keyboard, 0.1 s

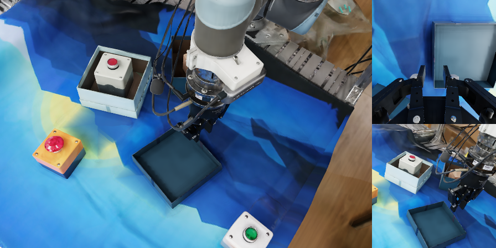R 71 665 366, 0 100 0, -77 0 -64, 36. Camera 743, 5 86 50, 100 -5 0

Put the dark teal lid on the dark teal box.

-
